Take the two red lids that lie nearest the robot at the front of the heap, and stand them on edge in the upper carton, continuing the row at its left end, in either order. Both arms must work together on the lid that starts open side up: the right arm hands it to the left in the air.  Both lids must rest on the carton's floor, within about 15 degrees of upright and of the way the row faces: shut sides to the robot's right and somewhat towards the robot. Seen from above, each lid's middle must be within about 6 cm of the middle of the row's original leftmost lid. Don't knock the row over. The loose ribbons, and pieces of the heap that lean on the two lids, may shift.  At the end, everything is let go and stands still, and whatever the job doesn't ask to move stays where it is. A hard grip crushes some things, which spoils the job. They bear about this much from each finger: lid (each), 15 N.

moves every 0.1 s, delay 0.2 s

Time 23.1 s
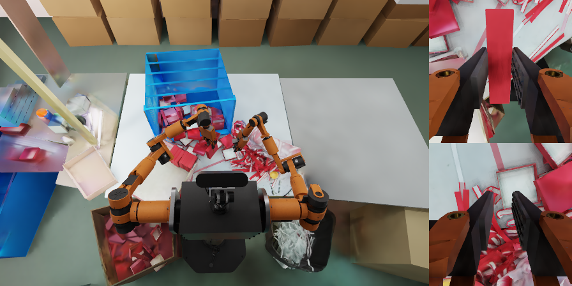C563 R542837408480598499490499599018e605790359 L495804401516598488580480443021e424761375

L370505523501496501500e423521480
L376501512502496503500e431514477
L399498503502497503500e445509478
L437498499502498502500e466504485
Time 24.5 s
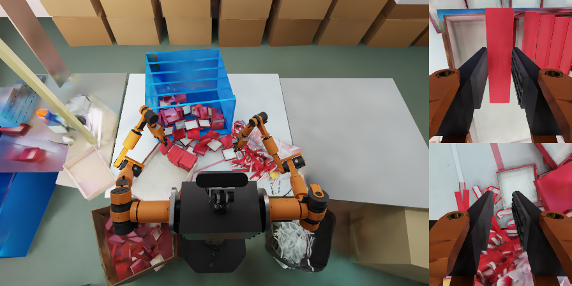C563 R542837408480598499490499599019e605790359 L432830407514599492583484447021e386780357

hold
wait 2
L501503500e501500501
L503507499499500501500e502502500
L503508499e503502500
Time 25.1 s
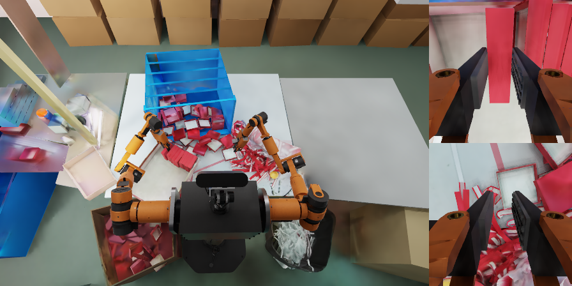C563 R542837408480598499490499599019e605790359 L433832407514599492583484447021e386784354

L500504500e500501499
hold
hold
hold
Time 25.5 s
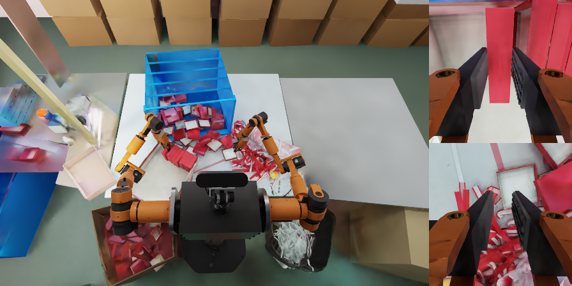C563 R542837408480598499490499599019e605790359 L433834407513599492584485447021e386784354

hold
L500500500500500500510
L500500500500500500510
L500500500500500500507
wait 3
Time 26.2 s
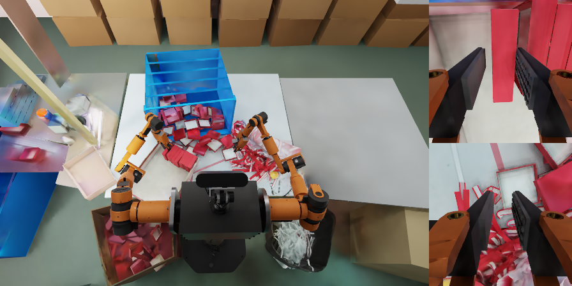C563 R542837408480598499490499599019e605790359 L433834407513599492584485447029e386784354

hold
L500497500
L499493501
L498488501
L498484501
L499470501500500500515
L500457501500500500515
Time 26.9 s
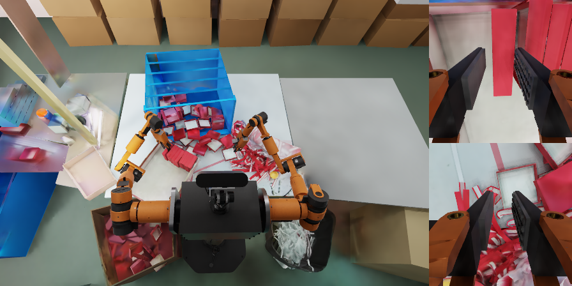C563 R542837408480598499490499599019e605790359 L432830407513599491584485447029e386782356

L500451501500500499511
L501447501
L501470501
L501492501
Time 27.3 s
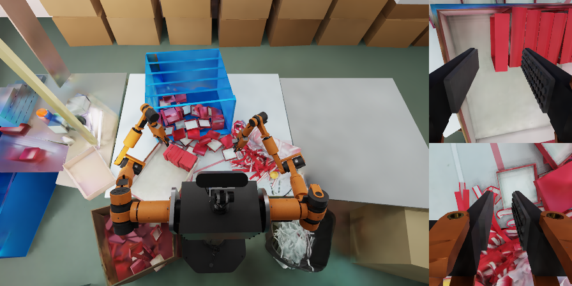C563 R542837408480598499490499599019e605790359 L432813407513599491584484448043e387776361

hold
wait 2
R494519500500496500500e496505496
R482561497500488499500e488514487
R478592491500483498500e482520480
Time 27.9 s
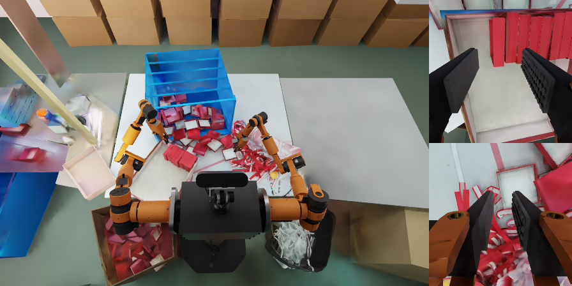C563 R542840408480598499487498599019e604792357 L432807408514599492584484448043e388772364

R485577488500487498500e484516482
R495532494500496499500e492506493
R498506499
hold
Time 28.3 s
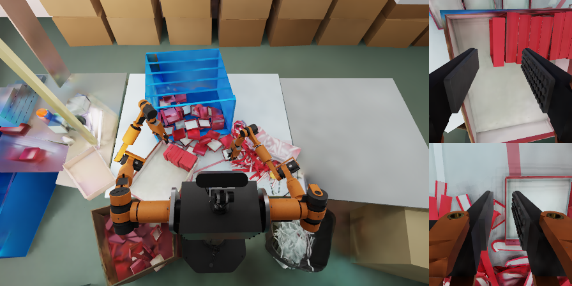C563 R536868405484599495470500595019e600797352 L432807408514599492584484448043e388772364

hold
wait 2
R499507501e498500500
R499520503e495501498
R499522503e494502498
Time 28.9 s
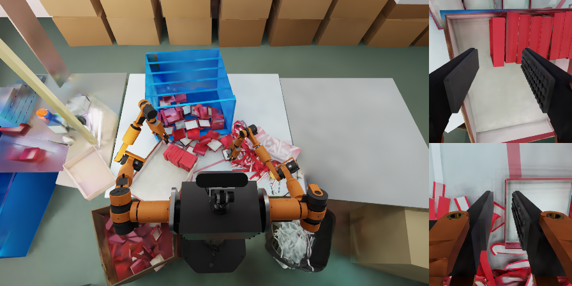C563 R535869405483598496470499596019e599797351 L432807408514599492584484448043e388772364

R500511500e496500499
R500502499
hold
hold
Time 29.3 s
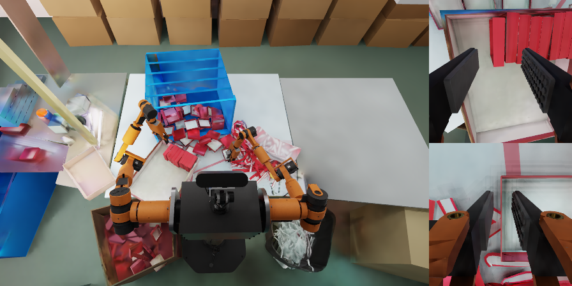C563 R535875406483599496470499596019e598798351 L432807408514599492584484448043e388772364

hold
R500500500500499500486
R500500500499499500486
R499500500499500500493
hold
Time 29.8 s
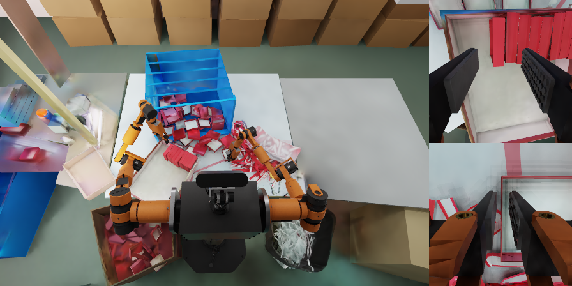C563 R535875406483599495470499595001e598798351 L432807408514599492584484448043e388772364

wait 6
R502499497501500500496
R502499493
R503499490
R504498489499500500509
